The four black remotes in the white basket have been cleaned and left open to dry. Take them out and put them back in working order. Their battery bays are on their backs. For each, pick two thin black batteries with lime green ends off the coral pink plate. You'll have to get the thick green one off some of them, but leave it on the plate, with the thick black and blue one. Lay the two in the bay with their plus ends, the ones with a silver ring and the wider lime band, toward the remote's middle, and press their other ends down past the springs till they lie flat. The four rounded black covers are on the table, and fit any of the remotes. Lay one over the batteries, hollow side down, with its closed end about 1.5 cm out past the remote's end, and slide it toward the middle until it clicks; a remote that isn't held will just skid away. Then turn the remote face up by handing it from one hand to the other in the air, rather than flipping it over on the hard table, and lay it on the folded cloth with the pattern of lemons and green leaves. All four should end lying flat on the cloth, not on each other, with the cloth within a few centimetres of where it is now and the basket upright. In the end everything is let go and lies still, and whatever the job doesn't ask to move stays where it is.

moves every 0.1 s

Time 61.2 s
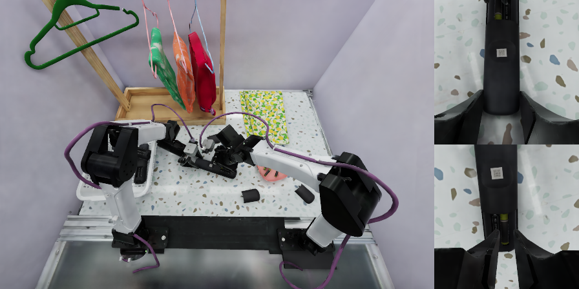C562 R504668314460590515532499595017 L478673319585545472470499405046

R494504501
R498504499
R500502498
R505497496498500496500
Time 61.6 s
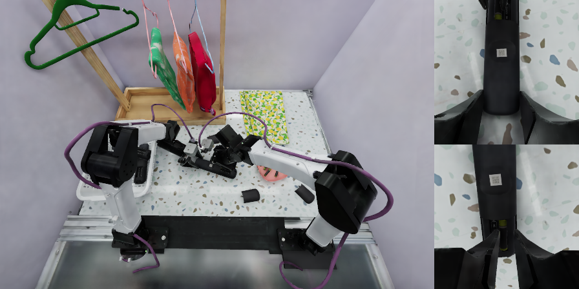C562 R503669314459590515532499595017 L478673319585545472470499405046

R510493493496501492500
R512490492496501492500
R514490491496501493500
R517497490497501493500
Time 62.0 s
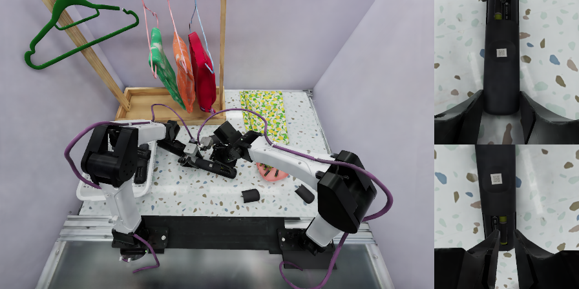C562 R503666314461591512532501595017 L478673319585545472470499405046

R518499490498501494500
R514499494501501497490
R512500496504501500490
R512503496503501499494
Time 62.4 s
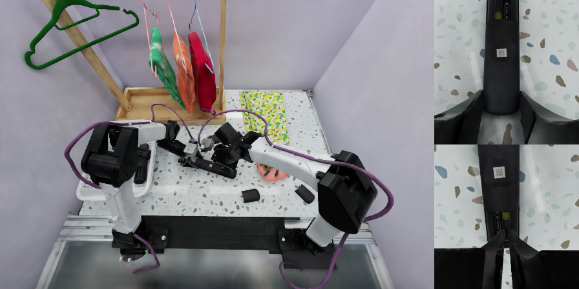C562 R504667312462592511532501595004 L478673319585545472470499405046

R512504496
R509501499
R509501499
R510500498501501497500
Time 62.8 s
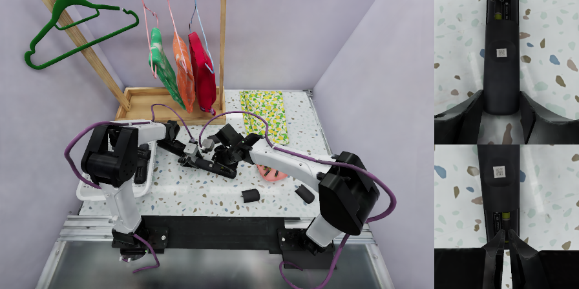C562 R504667313461591512532501595004 L478673319585545472470499405046

R511500497501501497500
R511500497501501497500
R511500497501501497500
R510500497501501497500
R508499498
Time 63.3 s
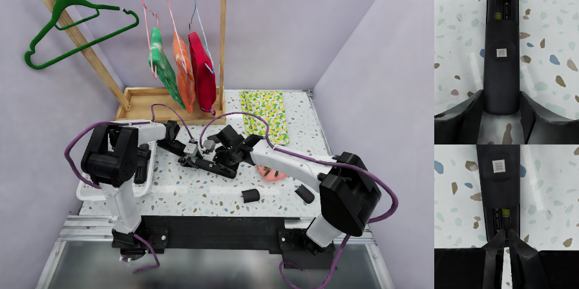C562 R506668312463592513533500594004 L478673319585545472470499405046

R505498499
R503499499
R502501498
R502502498
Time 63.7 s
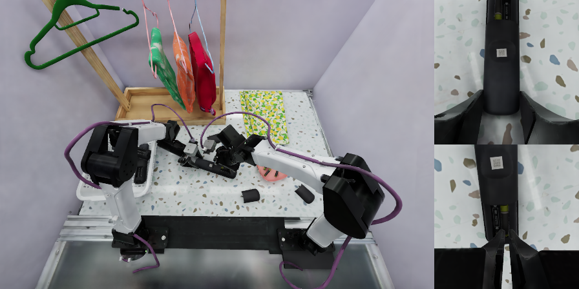C562 R507667312464592514533498594004 L478673319585545472470499405046

R501501498
hold
hold
hold
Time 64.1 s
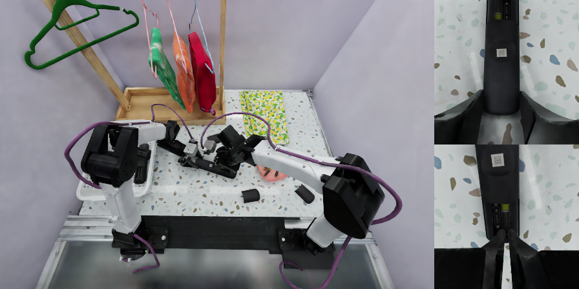C562 R507668312464592514533499594004 L478673319585545472470499405046

hold
R498501500501500502500
R496501500502500503500
R496501500502500503500
R494498503502500503500
R493497504502500503500
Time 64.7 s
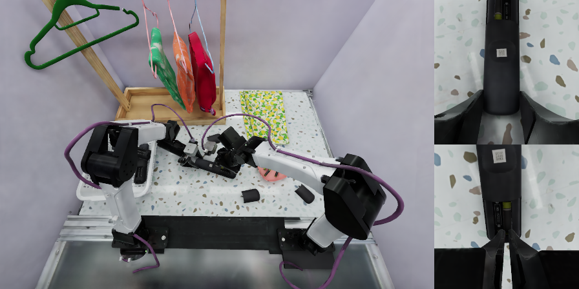C562 R508668311464592514533499594004 L478673319585545472470499405046

R494497503502500503500
R494497503502500503500
R494497503
R495498502
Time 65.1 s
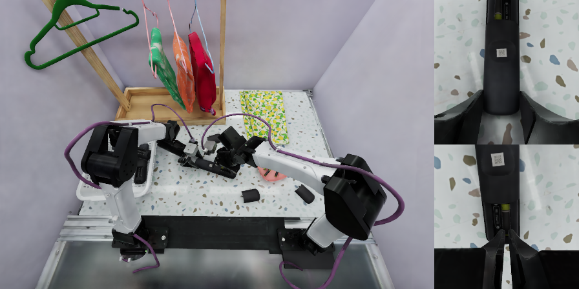C562 R507668312463592515533498594004 L478673319585545472470499405046

R496499501
R497500499
R498500499
R499500498
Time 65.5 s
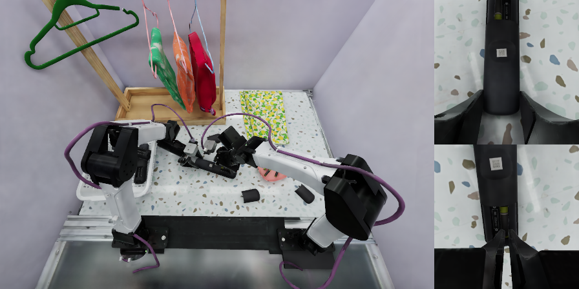C562 R506668312462591516533497594004 L478673319585545472470499405046

R499500498
R499500498
R500500498
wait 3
R500503499499500499500
R501506498498500498500
R501508498498500498500
R502510498497500498500
R504514496496500496500
R506518495495500495500
R512524490493500492500
R518530485491500489500
R523534480489500487500
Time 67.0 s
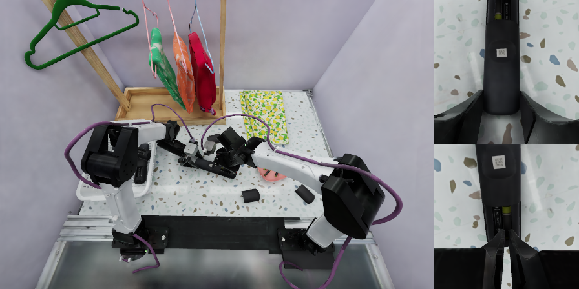C562 R507669311463592515533498594004 L478673319585545472470499405046

R528538477487500485500
R534544472485500482500
R539549468483500480500
R538547468483500480500
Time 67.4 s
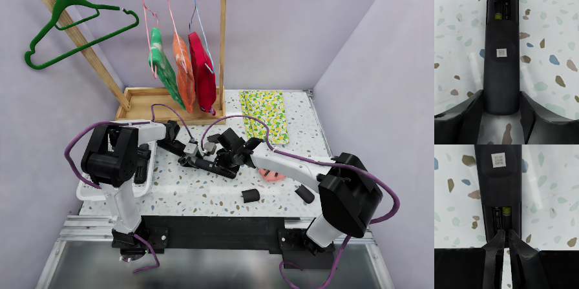C562 R507671311464592514533499594004 L478673319585545472470499405046

R537543469484500481500
R536543469484500481500
R536543469484500481500
R537543469484500481500
R537543469484500481500
R527532477488500486500
R517522486492500491500
R507512494496500495500
R498502502499500500500
R495491501499500500523
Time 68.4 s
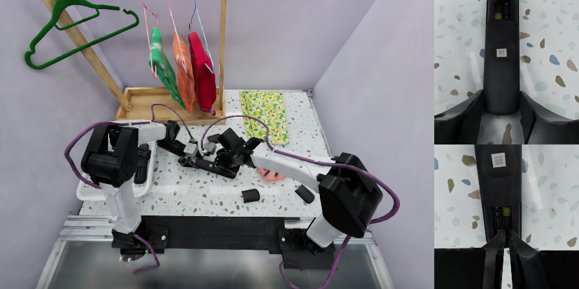C562 R507670311464592513533499594007 L478673319585545472470499405046

R493481499499500499523
R494481501500500499517
R495484505
R498490505
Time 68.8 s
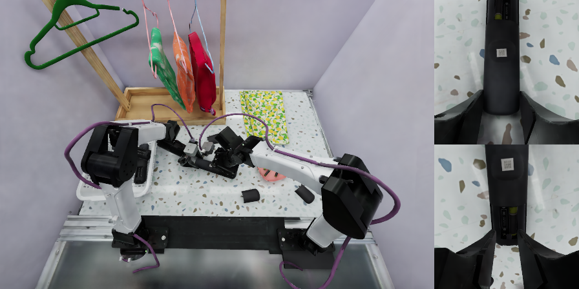C562 R505668310464592512532501595026 L478673319585545472470499405046

R500493505
R499493506
R498493507
R498493507
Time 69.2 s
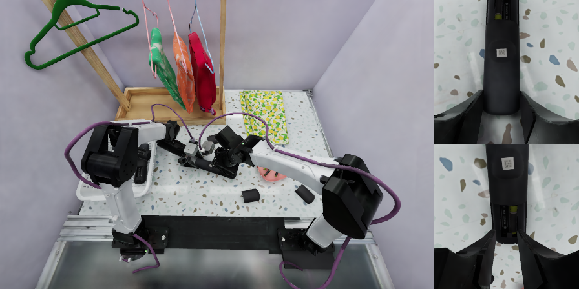C562 R505666310464592512533501595026 L478673319585545472470499405046

R499496506
R501500503
R502502501
R502502501
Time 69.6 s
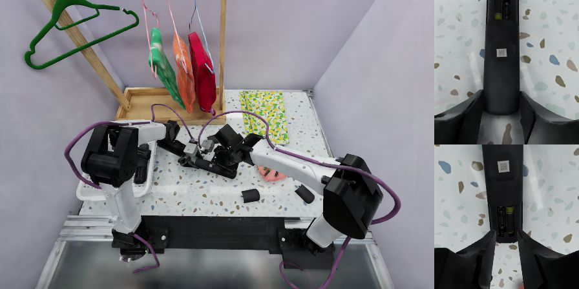C562 R505665311464592513533500594026 L478673319585545472470499405046

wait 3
R504494500500504500500
R507487501501508501500
R516485501503515502500
R523484501505521504500
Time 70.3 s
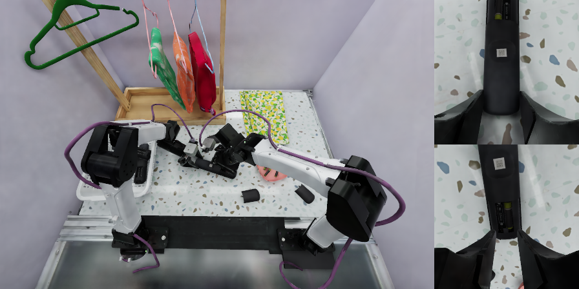C562 R506663311465592517539498592026 L478673319585545472470499405046

R531490500505525505495
R535498502505528505495
R534503505505529505500
R533504506506530505500
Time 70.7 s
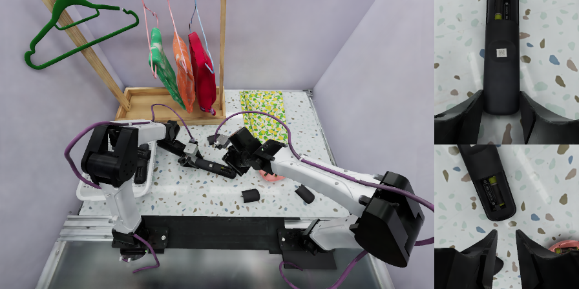C562 R516660309467590529560497580022 L478673319585545472470499405046

R531503506507529505500
R531502507507530506500
R532502508508530506500
R533503508507530506500
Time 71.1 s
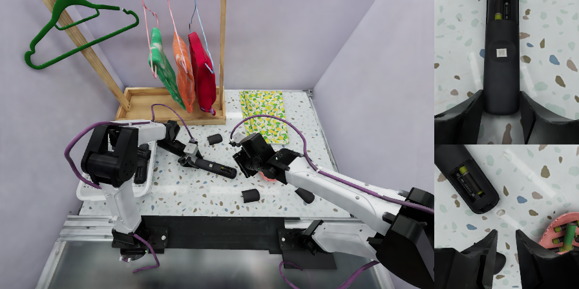C562 R525660309472586542579496561022 L478673319585545472470499405046

R534504507507530505500
R534504507507530505500
R534505506507530505500
R535506506507530505500
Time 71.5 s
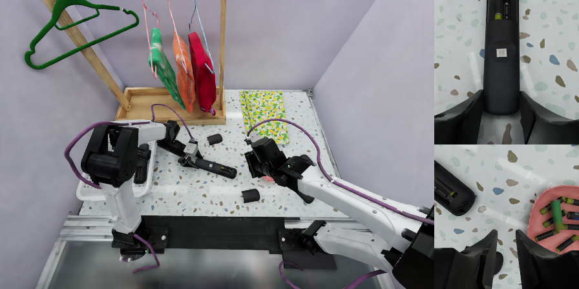C562 R534660310481583553593497538022 L478673319585545472470499405046

R536506506508530505500
R536506506508530504500
R536506505508531504500
R536506505507531504500
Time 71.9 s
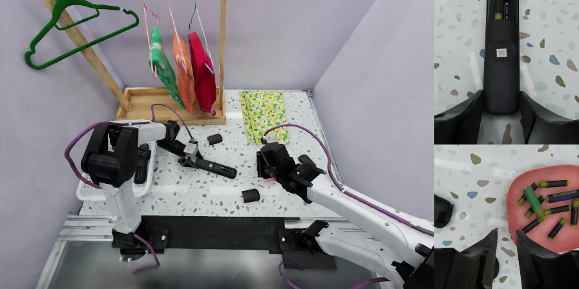C562 R543660310493579561599500512022 L478673319585545472470499405046

R538508505507531504500
R539509504507530504500
R530508503506523502500
R526508502505521502500
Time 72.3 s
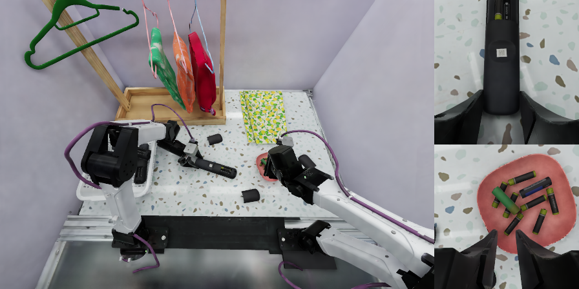C562 R552661311505576565599504487022 L478673319585545472470499405046

R523508502505519502500
R525510501505519501500
R523510500504516500500
R520509501504514500500
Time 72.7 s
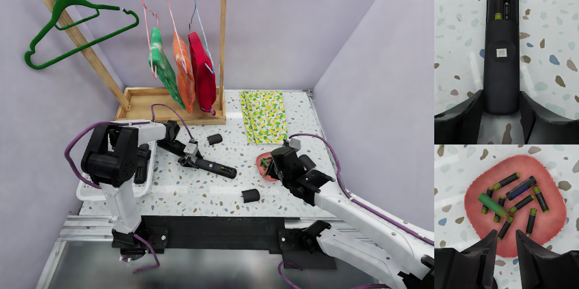C562 R556662311513574566596507474022 L478673319585545472470499405046

R518509501504513500500
R518511500503513500500
R518512499503512500500
R518512500503512500500
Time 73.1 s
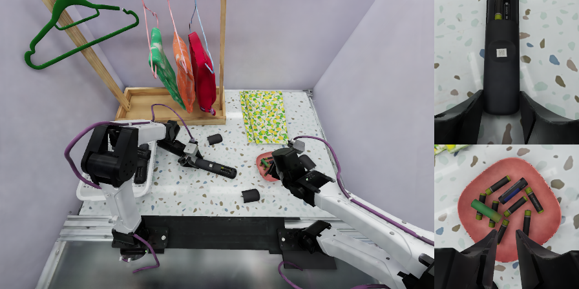C562 R559663311517573566593510465022 L478673319585545472470499405046

R516511499503511499500
R513509499502508499500
R511508499502506498500
R510508498501504498500
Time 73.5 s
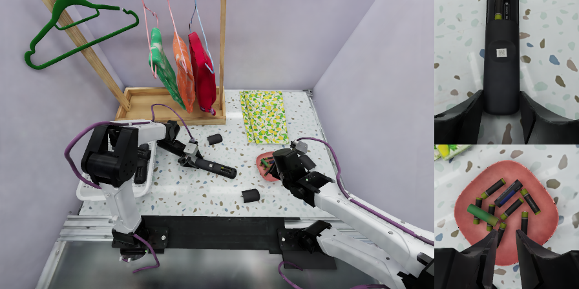C562 R560663312519572567591512461022 L478673319585545472470499405046

R511509498500504497500
R510509497500503497500
R509507498500503497500
R506505499
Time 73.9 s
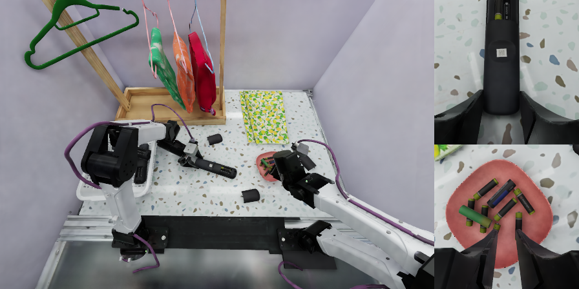C562 R562665311522571566591510459022 L478673319585545472470499405046

R503502501
R501502501
hold
hold
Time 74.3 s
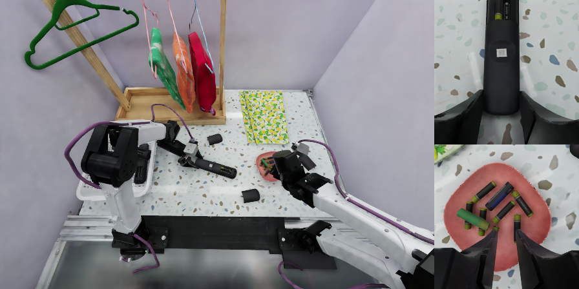C562 R562665312524571566590509458022 L478673319585545472470499405046

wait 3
R502505496497499499500
R504510494495499498500
R505514493494499497500
R504516493493499497500
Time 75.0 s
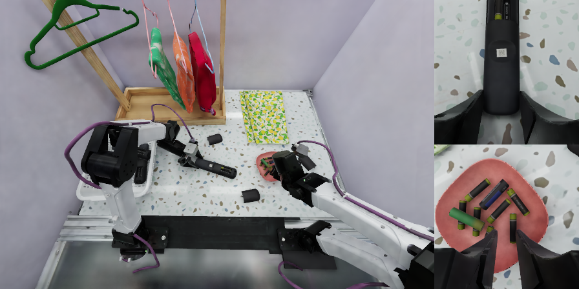C562 R564668310526573564590506457022 L478673319585545472470499405046

R502511494495499498500
R501508496496499498500
R500507497496498498500
R500506497496498499500
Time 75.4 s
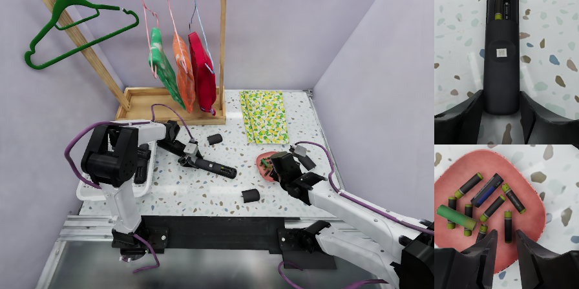C562 R564671309527575560590502456022 L478673319585545472470499405046

R500506497496498499500
R500505497497499499500
R500506497496498499500
R500507496496498498500
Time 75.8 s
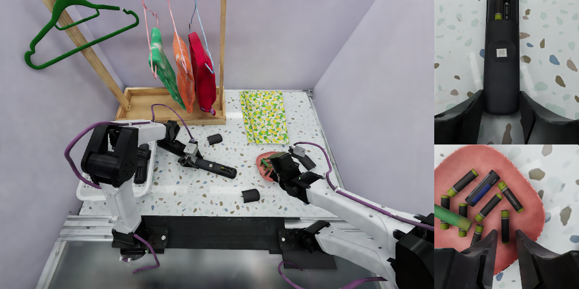C562 R565673308529576558590500456022 L478673319585545472470499405046

R499504497497498499500
R499502498
R499502498
R499501498
R499501498
R499501498
R499501498
R499501498
R499501498
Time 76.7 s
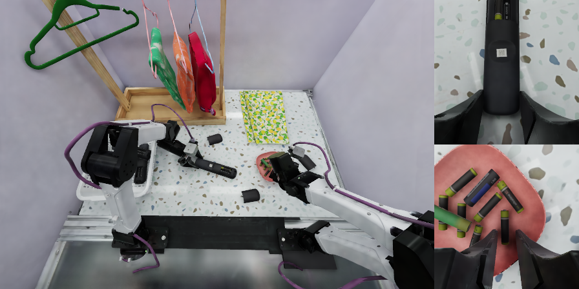C562 R565673308529576558590499456022 L478673319585545472470499405046

R499501498
R499501498
R499501498
hold
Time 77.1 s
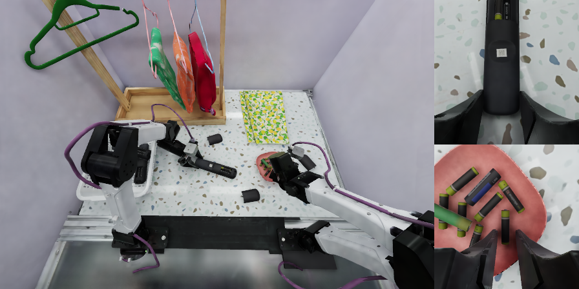C562 R565673308528577558591499457022 L478673319585545472470499405046

hold
hold
hold
hold
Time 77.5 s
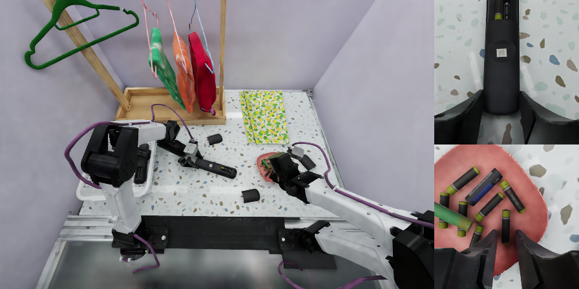C562 R565674308528577557591498458022 L478673319585545472470499405046

hold
hold
R499499501501500500478
R499499501501500500478
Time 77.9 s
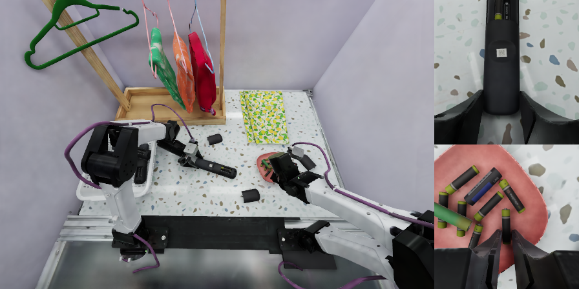C562 R565674307528578557591498458011 L478673319585545472470499405046

R499498502501500500488
R499498503501501500492
R499498503501501500492
R499498503501501501492
R500486503501499500492
R499474502501498500492
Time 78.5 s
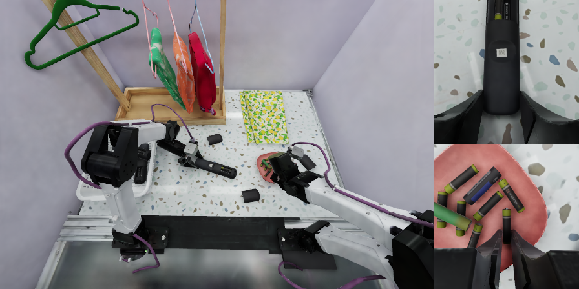C562 R565673307529578556591497458009 L478673319585545472470499405046

R492467503500490500492
R485463504499482500492
R478471501497475499492
R472479498495472497492
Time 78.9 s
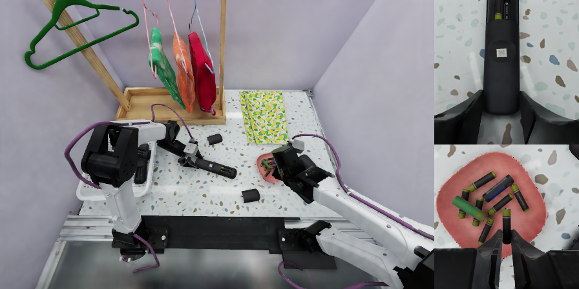C562 R562664309521578558595496470009 L478673319585545472470499405046

R466485497495470497492
R462487499495469498492
R461490500495469498492
R461493501495469498492
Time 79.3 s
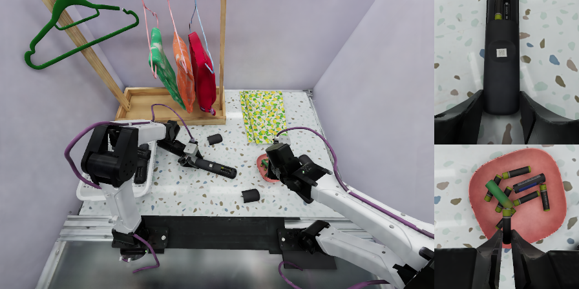C562 R552661308508581558600493497009 L478673319585545472470499405046

R459495500496469498492
R458495500496469499492
R457495501496469500492
R457495502497469500492
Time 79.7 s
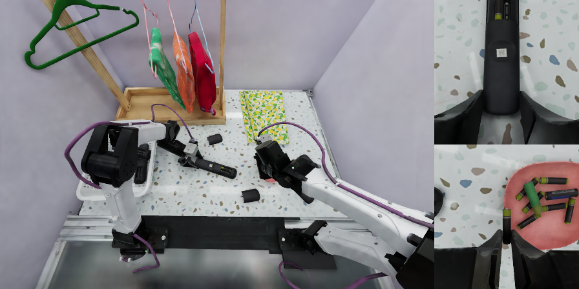C562 R542661308495585553596491525009 L478673319585545472470499405046

R457495501497468500492
R457496500497468500492
R456496500497468501491
R456496500497468501491
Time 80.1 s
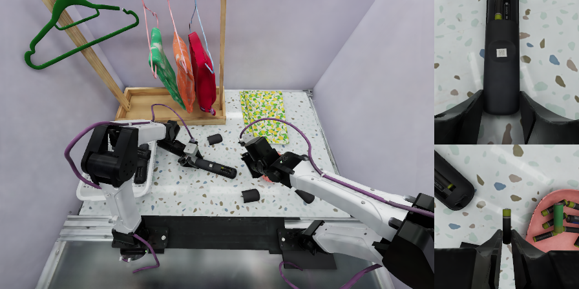C562 R531662309483588545586491551010 L478673319585545472470499405046

R457497499497468501491
R457497499496468501491
R457498498496468501491
R458498497496468501491
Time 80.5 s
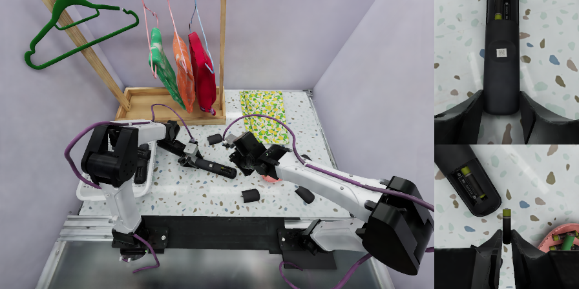C562 R520662310474590535569492572010 L478673319585545472470499405046

R468497496497476501491
R471497495498478501491
R474498495498480502491
R473499496498480502491
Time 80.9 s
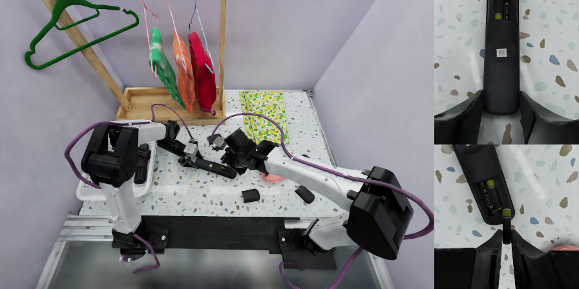C562 R514663310470592527554493584010 L478673319585545472470499405046

R476499496498483502491
R479499496498485502491
R482498496498486503491
R482499496498487503491
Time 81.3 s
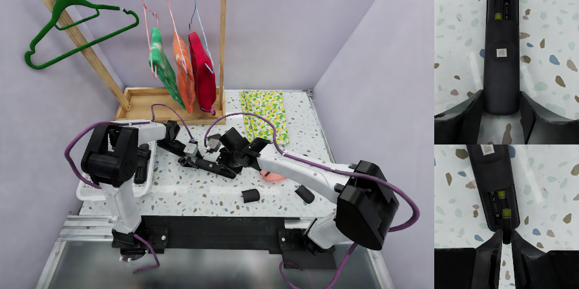C562 R510665310468592521544495590010 L478673319585545472470499405046

R482500496498487503491
R482500496498487503491
R482500496498488503491
R485498495499491503491
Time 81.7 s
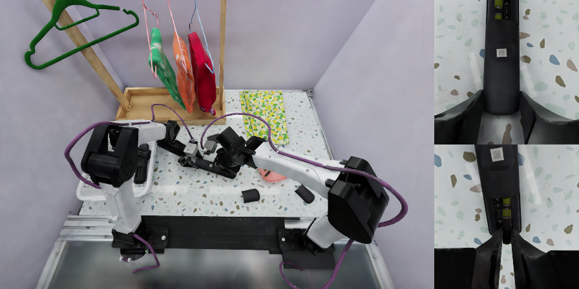C562 R508666310467593517537496593010 L478673319585545472470499405046

R487496495499493504491
R489495495500494504491
R490495496500495504491
R490495497500496504491
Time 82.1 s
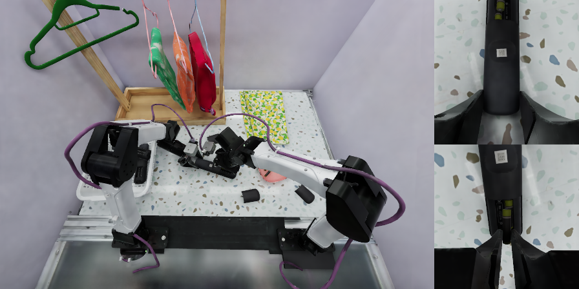C562 R507666310467593516534496594010 L478673319585545472470499405046

R490495496500496504491
R491495497500497504491
R492495499500498503491
R495495501
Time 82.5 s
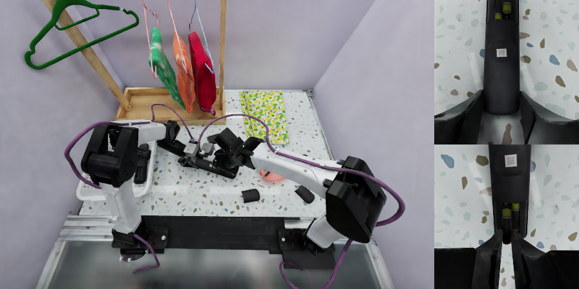C562 R506666309465593513532498595010 L478673319585545472470499405046

R496495503
R498497502
R499498502
R499498502
R499498502
R500498502
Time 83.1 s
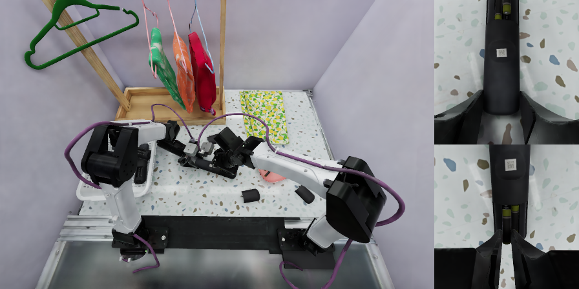C562 R505665309464592514532498595010 L478673319585545472470499405046

R500499501
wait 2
R502501500500500501491
R503503499
R503504499
R505504498
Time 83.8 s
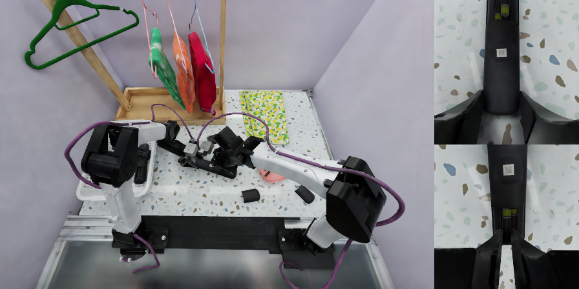C562 R504665310462591515532497595010 L478673319585545472470499405046

R506505497
R507505496
R507505496
R507505495
R507505495
